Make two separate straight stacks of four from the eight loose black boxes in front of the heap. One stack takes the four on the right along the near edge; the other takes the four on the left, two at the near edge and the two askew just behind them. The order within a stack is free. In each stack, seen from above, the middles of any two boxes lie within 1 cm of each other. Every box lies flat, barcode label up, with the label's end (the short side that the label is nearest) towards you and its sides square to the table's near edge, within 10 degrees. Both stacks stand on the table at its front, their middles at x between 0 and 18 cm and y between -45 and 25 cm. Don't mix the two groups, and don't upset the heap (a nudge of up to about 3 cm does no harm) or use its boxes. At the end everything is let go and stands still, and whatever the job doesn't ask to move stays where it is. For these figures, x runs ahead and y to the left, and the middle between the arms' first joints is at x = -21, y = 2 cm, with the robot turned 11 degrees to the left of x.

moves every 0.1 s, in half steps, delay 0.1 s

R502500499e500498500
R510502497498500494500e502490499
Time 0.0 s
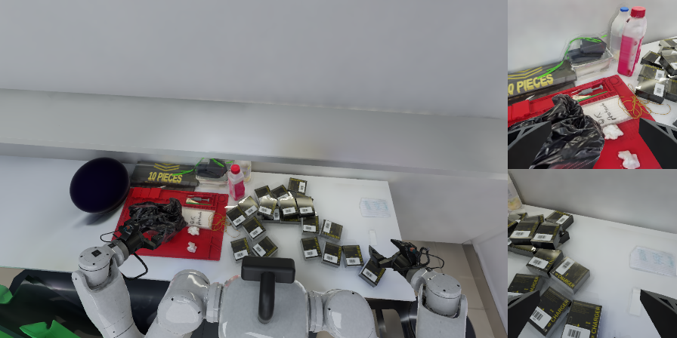C556 R621745335476560576596502528089e602710215 L415741351535558573590501456090e422745243

R524502491496500485500e503476497
R535502486492500478500e503464497
R543502482488498471500e504454499
R550500482487494466500e506446500
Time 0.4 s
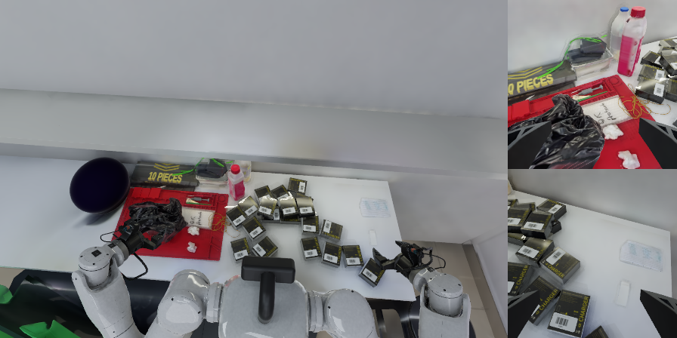C556 R626746333483566574596492528089e603704215 L415741351535558573590501456090e422745243

R553496482486492462500e505436503
R557490481484490456500e505428506
R555484485481486453500e506420513
R550480492479480450500e508416522
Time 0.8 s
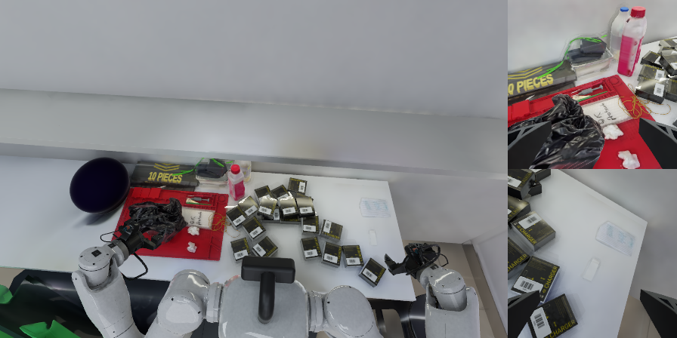C556 R637744329500576565588468536089e604691216 L415741351535558573590501456090e422745243

R545478501478474448500e510412531
R536474512476468450500e511412541
R525476521474462451500e511412551
R516478531474456454500e510414559
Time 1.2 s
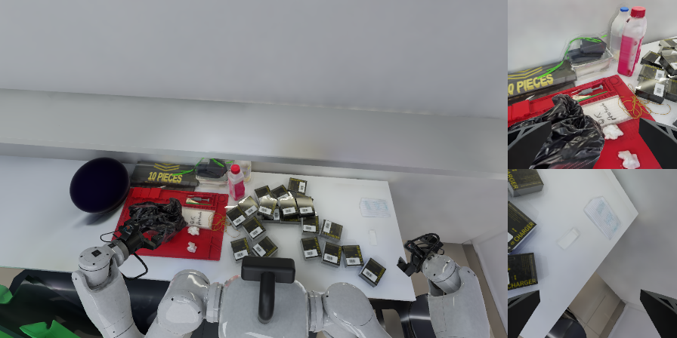C556 R645740329516582555566449556089e606675221 L415741351535558573590501456090e422745243

R505486540473452455500e511420569
R491494549472448458500e513426578
R474508556469444463500e512434586
R461520556469440469500e512442592
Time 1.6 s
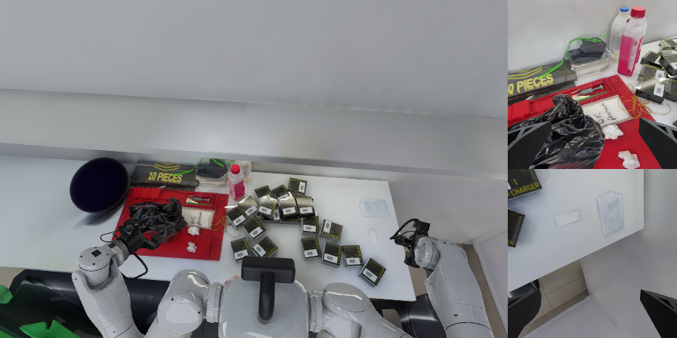C556 R646737338526585546517449585089e608657237 L415741351535558573590501456090e422745243

R448532557470438473500e512452595
R440546550471438478500e511462598
R427558543469438484500e511474600
R419568531467440489500e511484600
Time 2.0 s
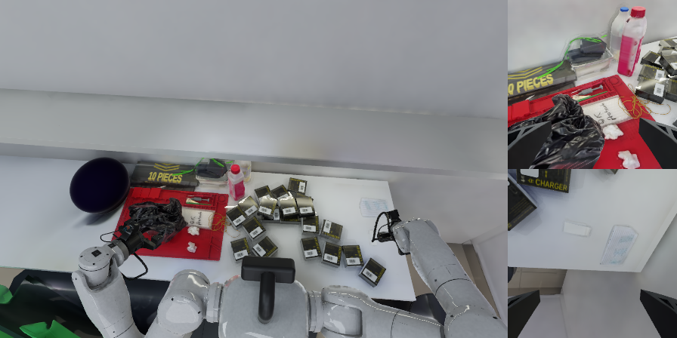C556 R634745349523590537468471590089e610647257 L415741351535558573590501456090e422745243

R418572524469440492500e510494596
R417574513471442496500e509502592
R415574501472446500500e508510584
R418572493474450503500e507516580
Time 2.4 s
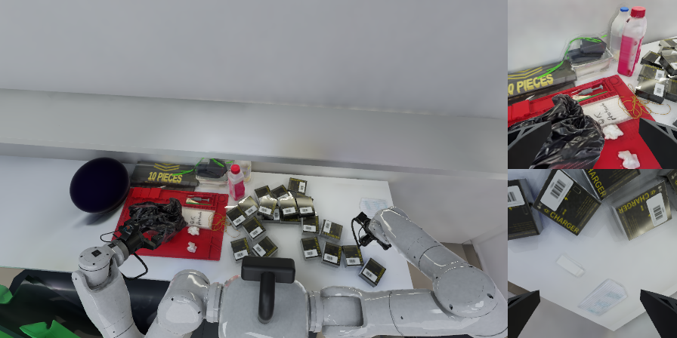C556 R617760352514596524431492572089e612646276 L415741351535558573590501456090e422745243

R423568486477456504500e506520573
R429562481478460505500e507524565
R433556476480464507500e505524556
R443548475482470507500e504524549
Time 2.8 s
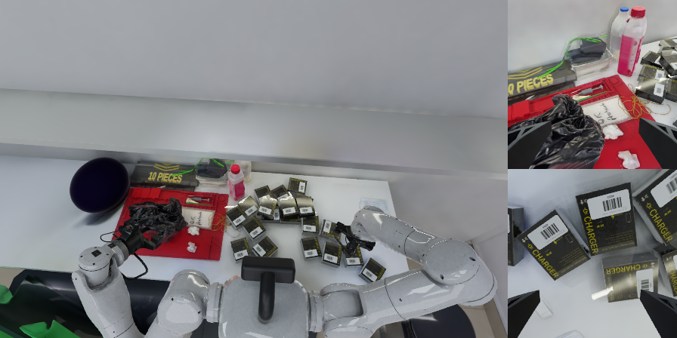C556 R602774349506599511412500547089e613650291 L415741351535558573590501456090e422745243

R452538477485474507500e504522539
R463530481488480505500e503518529
R476520487493486504500e502514522
R486512493497490503500e502508512
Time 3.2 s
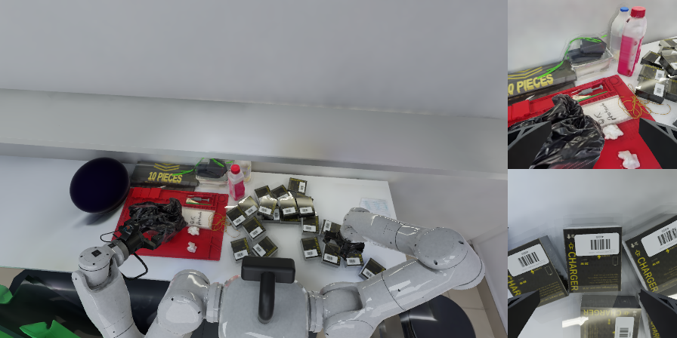C556 R593780344501600502406500533089e614654298 L415741351535558573590501456090e422745243

R494504500e501504504
R497502500
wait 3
R499510498500500500494
R499520496500500500494
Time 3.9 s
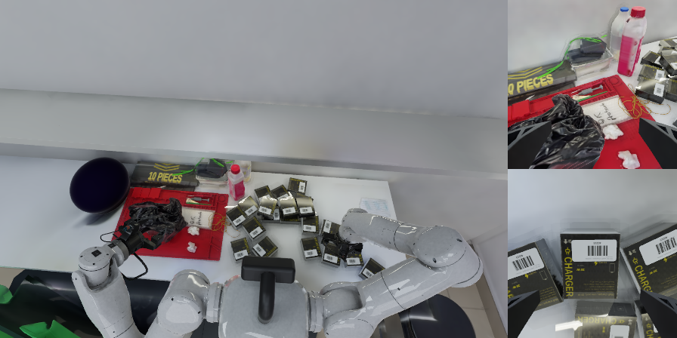C556 R591782344500600500404500529089e614655299 L415741351535558573590501456090e422745243

R499524493
R498524494
R498524494
R499524496
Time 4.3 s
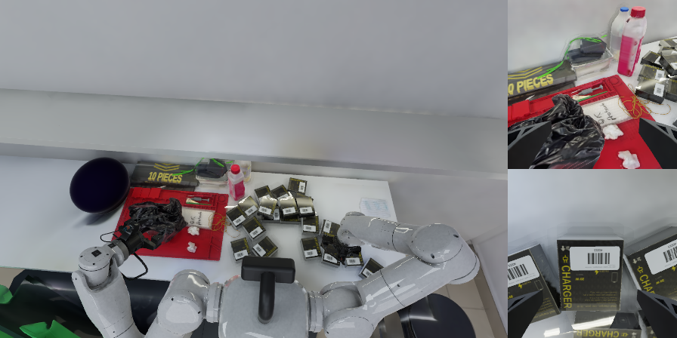C556 R591787342500600500404500529084e615658302 L415741351535558573590501456090e422745243

R499524496
R499524496
R500524497
R500524500
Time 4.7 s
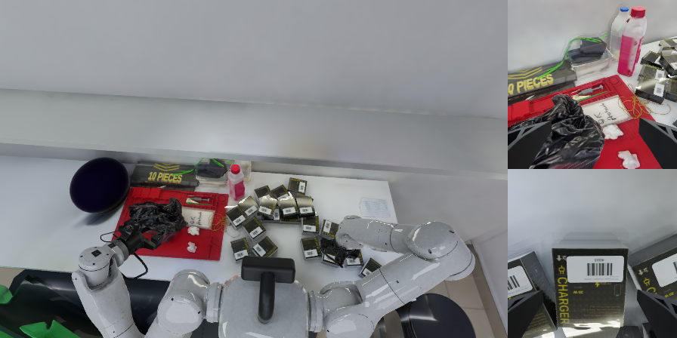C556 R591792341500600500404500529084e616661305 L415741351535558573590501456090e422745243

R500524500
R501524502
R501518502
R501512502
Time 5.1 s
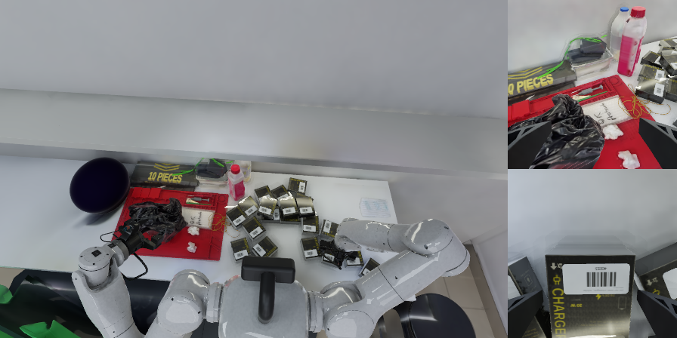C556 R591797341500600500404500529084e617664307 L415741351535558573590501456090e422745243

R500508503
R500508503
R503512503
R503516503
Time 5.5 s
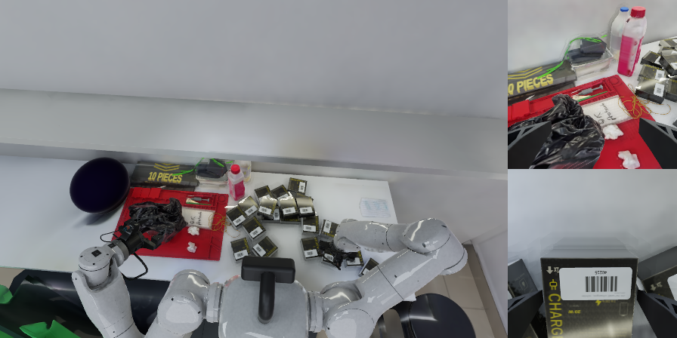C556 R590798341500600500404500529084e617666309 L415741351535558573590501456090e422745243

R501510502500502500460
R501502502500502500460
R501498502500502500460
R501498502500502500460
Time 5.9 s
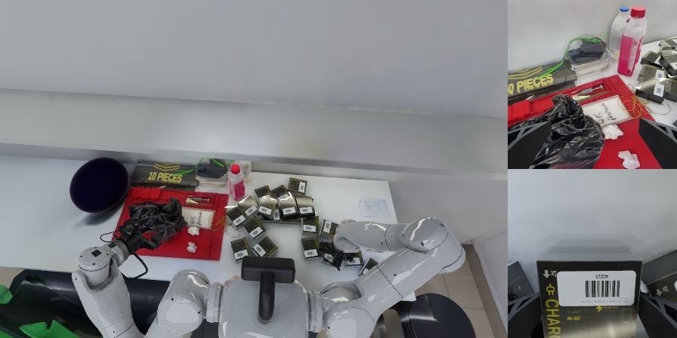C556 R591800341500600500404500529073e617667310 L415741351535558573590501456090e422745243

R500486500500500500460
R500474497500498500490
R499468477500486500490
R499464462499474498490
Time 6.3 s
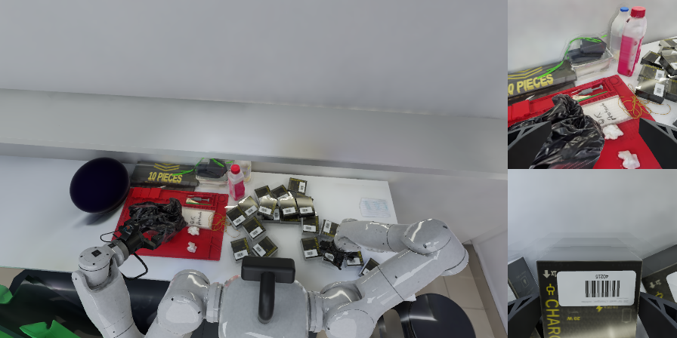C556 R591797340500600500404500526074e617664307 L415741351535558573590501456090e422745243

R497466453500470500490
R497466453500470500490
R497480469499484498490
R501494492
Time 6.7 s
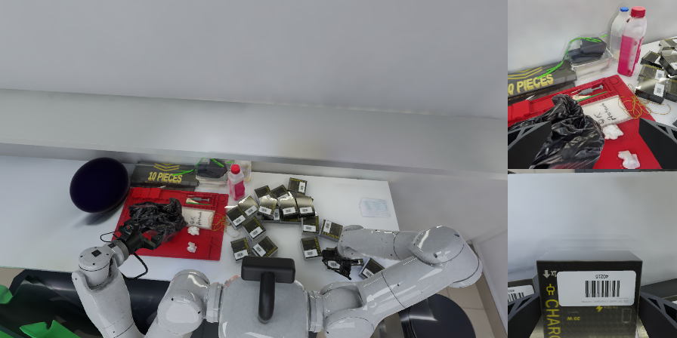C556 R590791332500600500400500507074e616658300 L415741351535558573590501456090e422745243

hold
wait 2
L498500501e497498500
L498498504500504506500e490494503
L496498511499508514500e477486506
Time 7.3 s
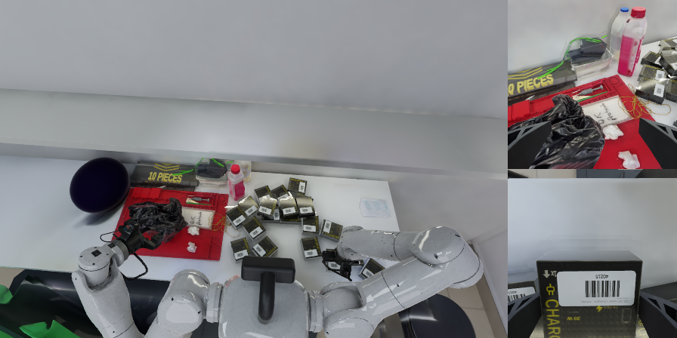C556 R590790331500600500400500506074e616657300 L415741351535558573590501456090e422745243

L494496518500512521500e466478510
L494494524499516527500e459472513
L495492528500520531500e450464518
L498488535501524538500e444456523
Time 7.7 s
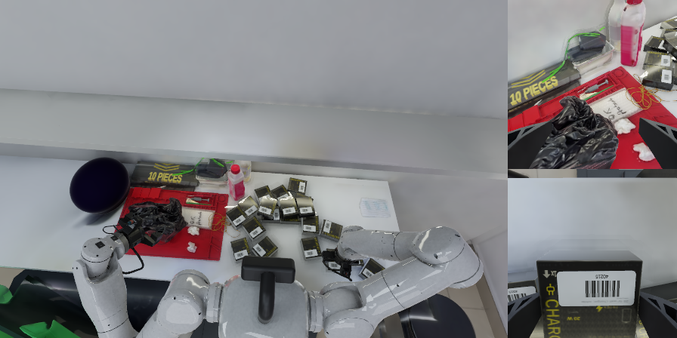C556 R590790331500600500400500506074e616657300 L413740355532564570583516447090e414739246

L501488541501528541500e440448532
L509486548500534544500e437440540
L514486554500536547500e436432548
L526486559501542548500e440426559
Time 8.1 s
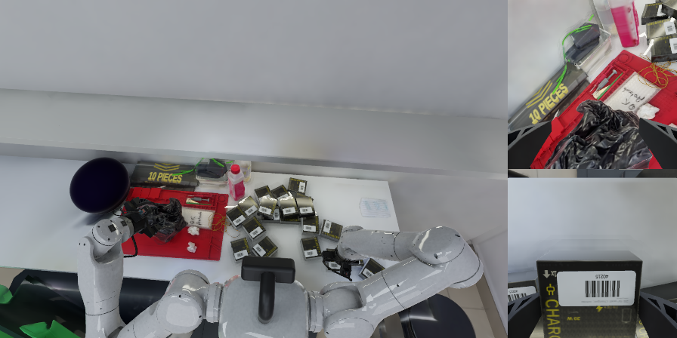C556 R590790331500600500400500506074e616657300 L414737364525572565561540432090e403729253

L539488562501546551500e444422568
L550492563501550551500e451420578
L565496565503556550500e461418587
L580502564501560548500e470416595
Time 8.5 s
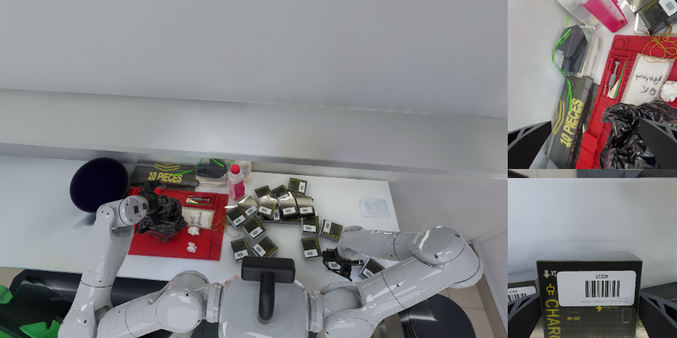C556 R590790331500600500400500506074e616657300 L422734377519578559516557419090e392713268

L594510557499564548500e482416606
L608518548500566547500e496420610
L619528539500570544500e510426614
L630544524495572541500e524432618
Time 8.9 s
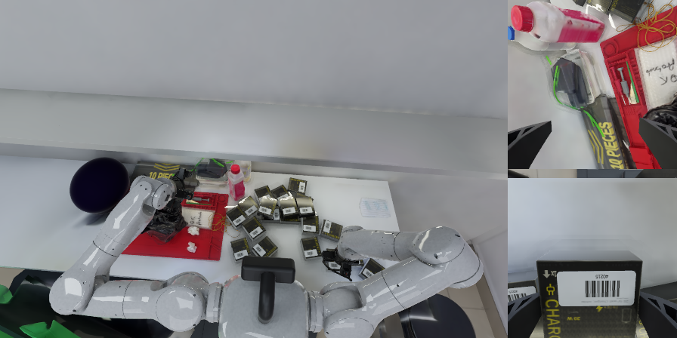C556 R590790331500600500400500506074e616657300 L442736388517583552459554427090e389697289

L635550512494572539500e536436621
L638552499495574538500e549444618
L637564479494574534500e561456613
L633572462492574531500e570464606
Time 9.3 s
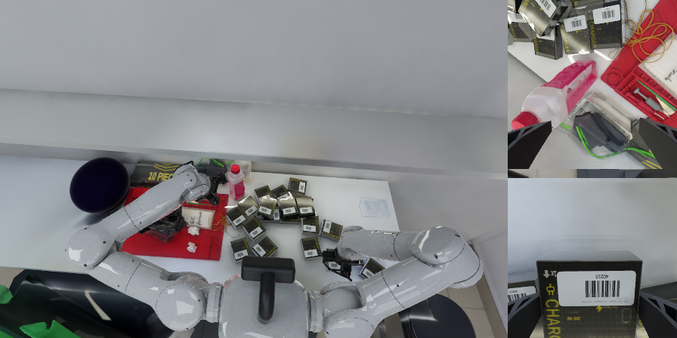C556 R590790331500600500400500506074e616657300 L469746390517590541415534461090e397685313

L627576449488572529500e579472601
L618576438486570527500e587480594
L606574427487568524500e589488582
L592572420487564522500e589496572
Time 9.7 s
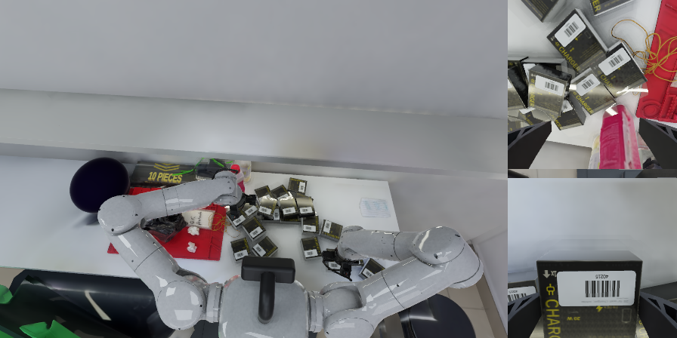C556 R590790331500600500400500506074e616657300 L492759381516595526401516503090e411679330

L580568415488560520500e588502562
L567562415487556519500e588504552
L556556417487552516500e583506543
L545550423489546515500e575510534
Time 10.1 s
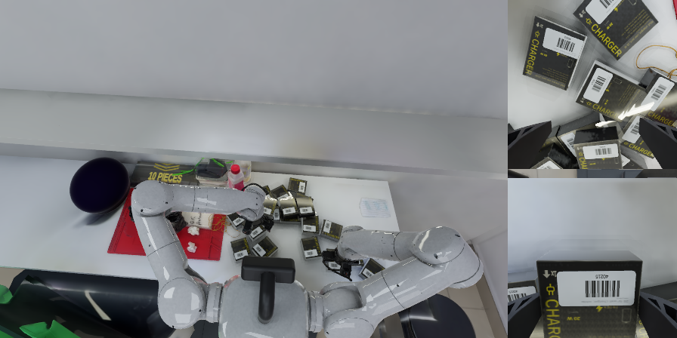C556 R590790331500600500400500506074e616657300 L510774362509599510413503549090e430679344

L535542429490540513500e567512527
L528534440491534511500e558510519
L520526452492526509500e546508514
L513520466495518507500e533506509
